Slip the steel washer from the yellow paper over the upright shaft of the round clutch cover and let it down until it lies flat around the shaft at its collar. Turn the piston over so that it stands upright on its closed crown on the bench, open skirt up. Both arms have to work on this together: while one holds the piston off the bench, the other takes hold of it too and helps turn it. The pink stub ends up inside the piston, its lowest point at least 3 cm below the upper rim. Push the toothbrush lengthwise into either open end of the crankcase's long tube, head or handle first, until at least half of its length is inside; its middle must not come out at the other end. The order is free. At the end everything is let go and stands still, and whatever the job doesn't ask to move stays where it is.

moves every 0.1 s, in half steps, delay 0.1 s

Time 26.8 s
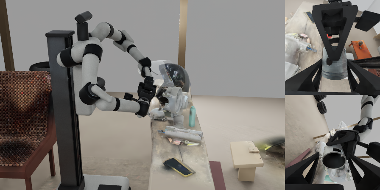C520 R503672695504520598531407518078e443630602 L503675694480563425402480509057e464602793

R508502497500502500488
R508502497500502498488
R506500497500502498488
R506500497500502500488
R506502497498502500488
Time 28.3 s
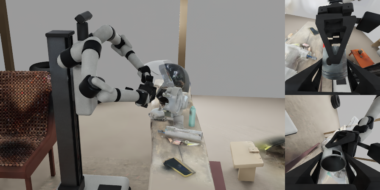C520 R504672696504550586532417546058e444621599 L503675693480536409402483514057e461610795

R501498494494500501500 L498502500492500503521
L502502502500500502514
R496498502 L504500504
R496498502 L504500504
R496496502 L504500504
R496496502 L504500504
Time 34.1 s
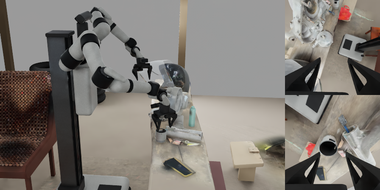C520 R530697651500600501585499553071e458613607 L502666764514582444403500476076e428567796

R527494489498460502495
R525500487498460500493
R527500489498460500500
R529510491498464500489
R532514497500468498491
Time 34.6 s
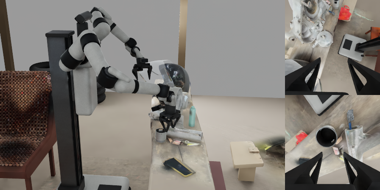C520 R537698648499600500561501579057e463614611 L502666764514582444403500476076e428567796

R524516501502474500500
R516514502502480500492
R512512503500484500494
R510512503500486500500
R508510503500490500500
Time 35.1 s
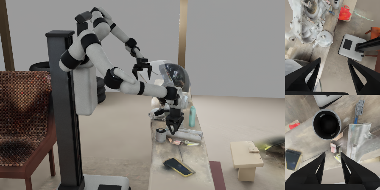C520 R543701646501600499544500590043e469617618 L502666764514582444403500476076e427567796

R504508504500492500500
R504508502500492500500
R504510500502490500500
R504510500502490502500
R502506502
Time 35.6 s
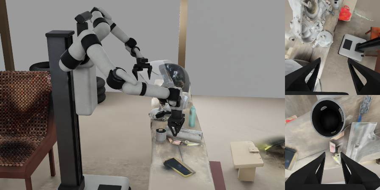C520 R545704645501600500537500593043e472618621 L502666764514582444403500476076e427567796

R501502506
R501498506
hold
hold
R498520500
R496542500
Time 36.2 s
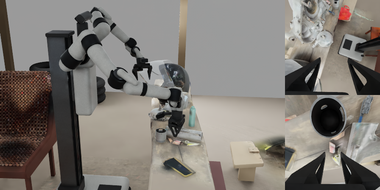C520 R546705646501600500536500593043e473619623 L502666764514582444403500476076e427567796

R492548501
R490542503
R498530504
R500526504
R498516504500500500495
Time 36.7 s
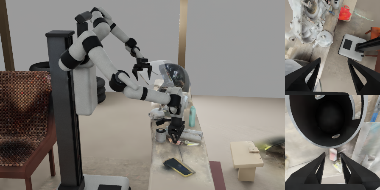C520 R546714645501600500536500593043e474623627 L502666764514582444403500476076e427567796

R496506504500500500495
R498500500500500500492
R498500500500500500492
R498502498498502500492
R498502498498500500492
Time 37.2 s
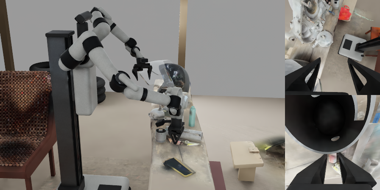C520 R545715646501600500535499594030e474624627 L502666764514582444403500476076e427567796

R498502498500500500492
R498500498500500500492
R498502496498500500492
R500502500500500502492
R500500502500500500492
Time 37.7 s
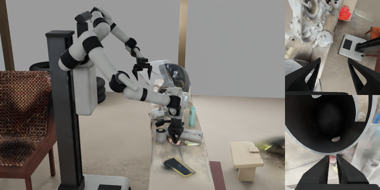C520 R545715645501600500536499593018e474624627 L502666764514582444403500476076e427567796

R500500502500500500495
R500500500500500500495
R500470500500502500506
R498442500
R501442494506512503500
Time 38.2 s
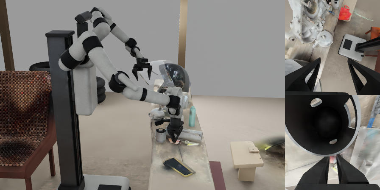C520 R543713647499600502536499593018e473624625 L502666764514582444403500476076e427567796

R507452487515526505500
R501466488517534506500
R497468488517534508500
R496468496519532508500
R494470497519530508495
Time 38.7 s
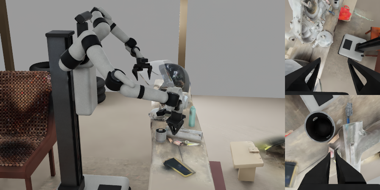C520 R543703648496598518557487581013e470619618 L502666764514582444403500476076e427567796

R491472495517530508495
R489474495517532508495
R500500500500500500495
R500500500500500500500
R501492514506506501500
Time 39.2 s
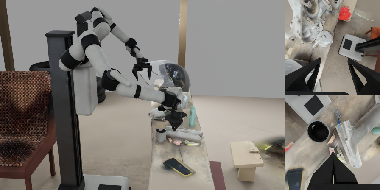C520 R542698648496595529571482568000e466617613 L502666764514582444403500476076e427567796

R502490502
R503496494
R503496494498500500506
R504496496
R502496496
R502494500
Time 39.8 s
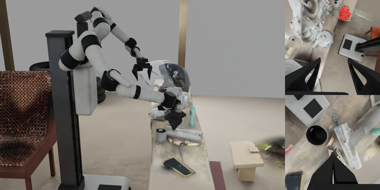C520 R542698649496595532573481566000e465618613 L502666764514582444403500476076e427567796

R502496498
hold
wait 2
R507508493488496497514
R513518487475490495514
R513520493473488495524
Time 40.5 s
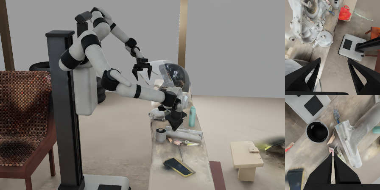C520 R543698647497597525571484568008e466617614 L502666764514582444403500476076e427567796

R510518499479490496516
R508516495483492496508
R504510496490496497500
R504508498492496499515
R506508497490496497515
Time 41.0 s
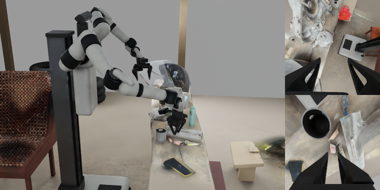C520 R545702645499599510566493575030e468617617 L502666764514582444403500476076e427567796

R506510499490494497509
R504512500490494499500
R504508504490494499500
R502506500492496499500
R502504500
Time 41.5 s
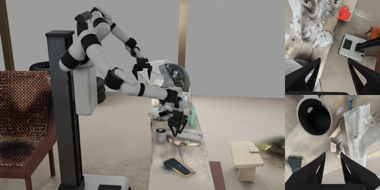C520 R547703644500600501563499578042e470618618 L502666764514582444403500476076e427567796

hold
hold
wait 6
R500524502500498500500
R502546502502496500500
R501548508
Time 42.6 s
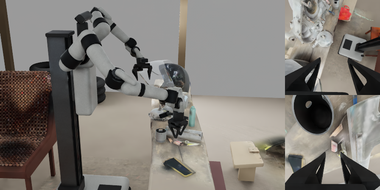C520 R548706643501600498562501578042e471619620 L502666764514582444403500476076e427567796

R495544513
R497534512
R499528510
R499516510504498502495
R497508508504498502495
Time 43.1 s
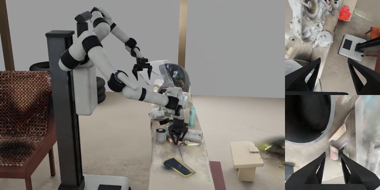C520 R548715643501600498562501579041e473623625 L502666764514582444403500476076e427567796

R501502508504500500492
R501502506504500500492
R501502506504500500492
R499502506502500500492
R496502502502500500492
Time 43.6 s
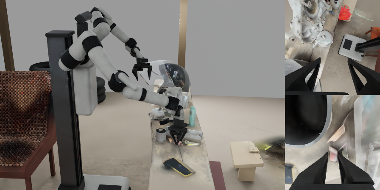C520 R548715644501600499561500579026e473623626 L502666764514582444403500476076e427567796

R498502500502500500492
R500500500500500500492
R500500502500500500492
R500500500500500500495
R498500498500500500495
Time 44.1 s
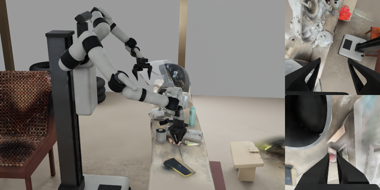C520 R548715644501600500561500579019e473623625 L502666764514582444403500476076e427567796

R498470500500500500506
R498440500
R497442494508514503500
R503450490517528504500
R493464487521532506500
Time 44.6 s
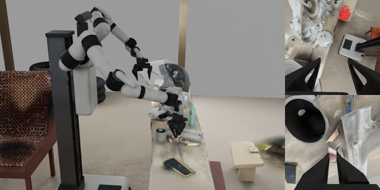C520 R546707647499600507565495576019e470620620 L502666764514582444403500476076e427567796

R491466491521532506500
R489468495523532506500
R487470495523532508500
R487472495523532508500
R488472497523532508500
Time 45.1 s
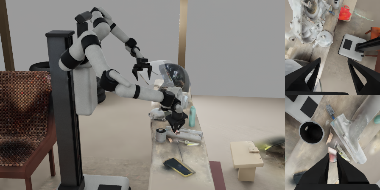C520 R544699647499596529584485552019e464618612 L502666764514582444403500476076e427567796

R486476499525530505500
R486478499525532505500
R484482498525532505500
R482484500525532505500
R478490502525532507500
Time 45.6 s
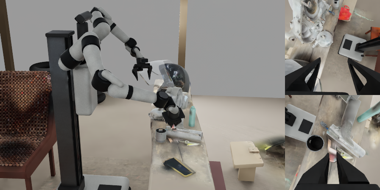C520 R540692648505586550596481522019e456616605 L502666764514582444403500476076e427567796

R476492502523532508500
R472498503523532508500
R468502503525530507500
R468506503525532507500
R466508504523532508500
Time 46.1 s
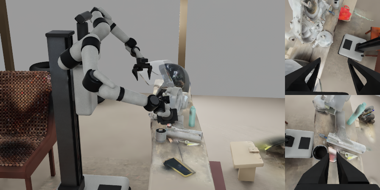C520 R535689650518573566598485490019e447614599 L502666764514582444403500476076e427567796

R466506506521528508500
R472506503519524508500
R480504500515520507500
R486504501508510503500
R488502503506508503500
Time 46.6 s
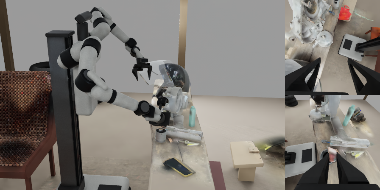C520 R529690651529563572594493468019e441613596 L502666764514582444403500476076e427567796

R488502503508512503500
R486502505508512503500
R484506504508510503500
R486502503510510503500
R488500503508510501500
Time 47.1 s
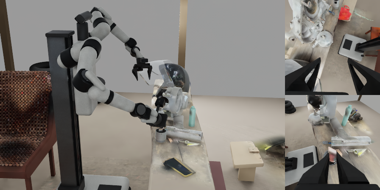C520 R527690652535558574591498459019e438613595 L502666764514582444403500476076e427567796

R492502503504504502500
R496500502
R498498502
R500496504
R500498504
hold
R499514506
R499528512
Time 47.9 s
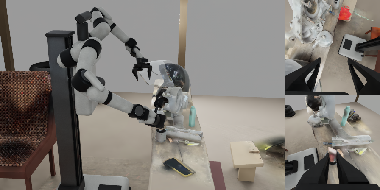C520 R526691652537556574590499456019e437613595 L502666764514582444403500476076e427567796

R499538510
R500536504
R500528500
R502518500
R504508500498500498514
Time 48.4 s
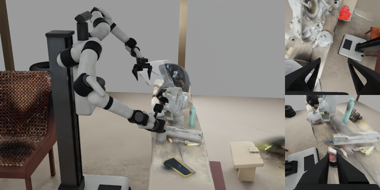C520 R525698654536556575590501456019e438618596 L502666764514582444403500476076e427567796

R504502498498500498510
R504500498498500498505
R504500498
R504500498
R504500496
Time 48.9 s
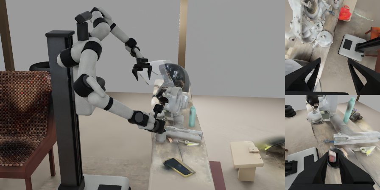C520 R525699654536556575590501457029e439619596 L502666764514582444403500476076e427567796

R504484498
R502470498
R529474491500506500500
R562486479500512500500
R561494484502512500500
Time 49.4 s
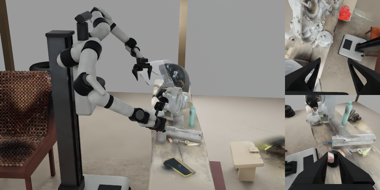C520 R528696653538556574589500454029e439618596 L502666764514582444403500476076e427567796

R559494492502510500500
R565500491502512502500
R559498492502510500500
R554510494504508500506
R552524495502506502506
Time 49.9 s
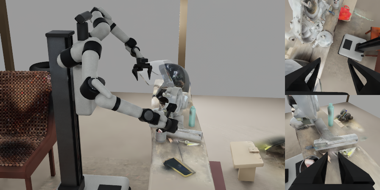C520 R545696649547555569583499444029e445624601 L502666764514582444403500476076e427567796

R546528493500506502500
R523514504
R517514504502500502509
R516520498500502502509
R516522498500502502505
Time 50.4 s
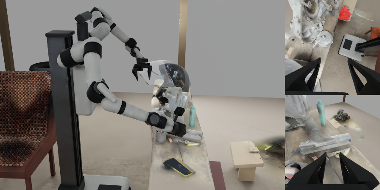C520 R554700646551555567580499440039e451630606 L502666764514582444403500476076e427567796

R513518505
R508516503502500502500
R506512503
R504510504
R504510504
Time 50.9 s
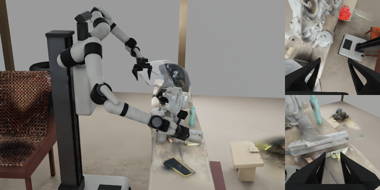C520 R557704646552555565579499438041e454633610 L502666764514582444403500476076e427567796

R504508504502500500500
R504508504
R502508502
R500504502
R498502504
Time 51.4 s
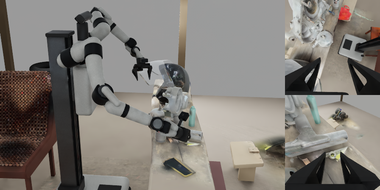C520 R559706645552555565578499438041e455634611 L502666764514582444403500476076e427567796

R496502504
R496502502
R496500502
hold
hold
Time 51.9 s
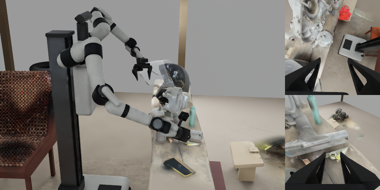C520 R559706646552555566579500438041e456635612 L502666764514582444403500476076e427567796

hold
R502522504
R507542507
R503546514
R502536522
R505518514
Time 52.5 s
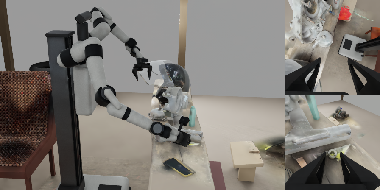C520 R560713646552555566579500438041e458638616 L502666764514582444403500476076e427567796

R505510506
R500506504
R498506502
R498506500498500502494
R498506500498500502494
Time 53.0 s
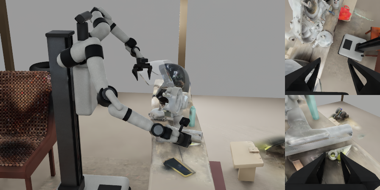C520 R561714647552554566579499439040e460640619 L502666764514582444403500476076e427567796

R498504500500500500488
R498504500500500500488
R498506498498502502488
R498506498498502502488
R500502498500500500494
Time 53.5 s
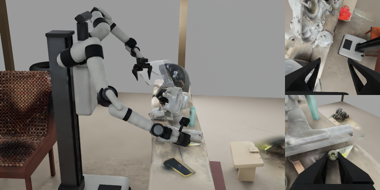C520 R561714648552554566579499439027e460640619 L502666764514582444403500476076e427567796

R498502498500500500494
R495494492500500500494
R495486486500500500504
R492466481
R495444486
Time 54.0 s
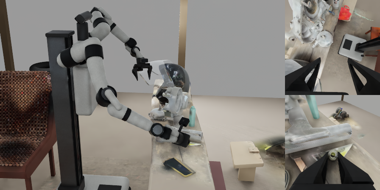C520 R559713646551555566579500439027e458639617 L502666764514582444403500476076e427567796

R503456490
R507478489
R508488497
R508490501
R508492499
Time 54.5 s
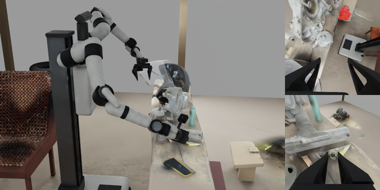C520 R558709645551555566580500440027e456636613 L502666764514582444403500476076e427567796

R508490501
R506490499
R506492501
R502496500
hold
hold
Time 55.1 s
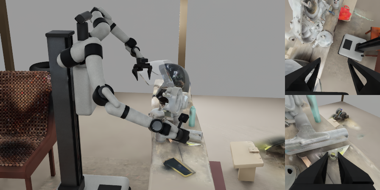C520 R559708644552554566579500439027e455635612 L502666764514582444403500476076e427567796

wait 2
R474466519498498502500
R448432538496496502500
R446432540496494500500
R456456525494496501500
R453474529494498503500
R468484523
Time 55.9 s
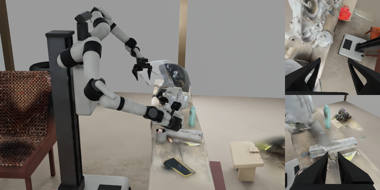C520 R547695654548557567581500441027e448625603 L502666764514582444403500476076e427567796

R471486531498496500500
R466490538496496500500
R454488557498494502500
R472492537
R473492533498498500500
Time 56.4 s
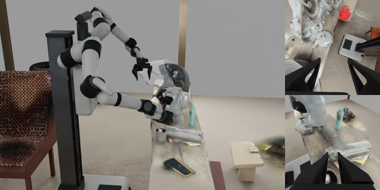C520 R537692666545558568583500445027e445621600 L502666764514582444403500476076e427567796

R466494542496498500500
R454492561498494502500
R472496539
R480494538498496500500
R475494551
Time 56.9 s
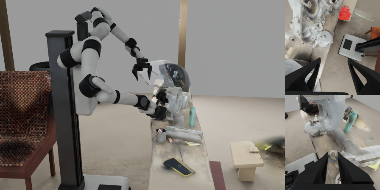C520 R529691676543560567584501446027e444621600 L502666764514582444403500476076e427567796

R463490572498494500500
R477492551
R487492546502502498500
R488494556502508496500
R474494577504508498500
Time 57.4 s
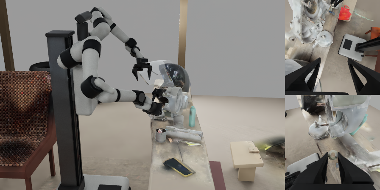C520 R524689687544562565584499445027e446623602 L502666764514582444403500476076e427567796

R478498559506504499500
R487500554504506500500
R494500561504510498500
R489498584506510499500
R488502560506506501500
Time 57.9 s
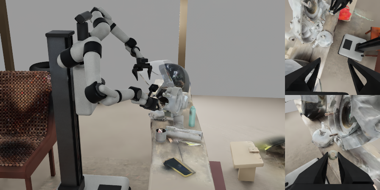C520 R521688702550559563579498439027e449632608 L502666764514582444403500476076e427567796

R496498557506508499500e496562541
R502500562504514498500e494578555
R500494580506514497500
R500492560506510497500
R505498544504510498500e485556552
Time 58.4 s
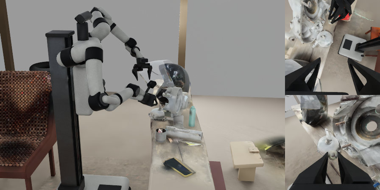C520 R520687718557556560573500432027e450646620 L502666764514582444403500476076e427567796

R506506538502510500500e478560555
R506500540504510500500
R509496531504508498500
R512498521502508498500
R506504515500506500500e476536541
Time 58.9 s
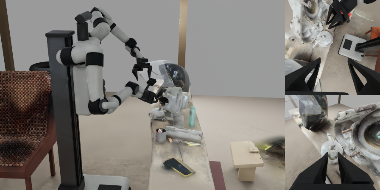C520 R521687727561555557569499427027e447657631 L502666764514582444403500476076e427567796

R506500515e476532539
R502498516504504502500
R502494518
R505498514
R507500509500504498500e475524535
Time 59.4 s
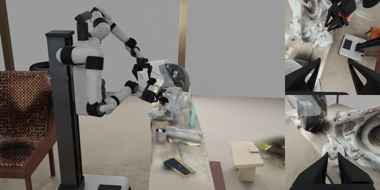C520 R522687730563555555566500425027e443662638 L502666764514582444403500476076e427567796

R505504508e466528540
R495502511
R499496508
R504498502
hold
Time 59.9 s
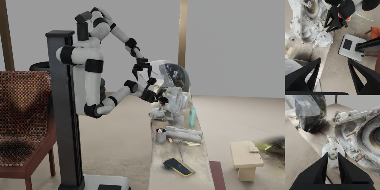C520 R522687731564555553565499424027e440665642 L502666764514582444403500476076e427567796

hold
hold
hold
hold
hold
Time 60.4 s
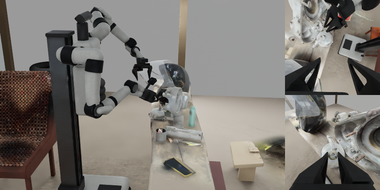C520 R523687731564554554565499424027e440665643 L502666764514582444403500476076e427567796

hold
R515502512
R527502523
R526500521e500510540
R522502514e490514537
R511514511
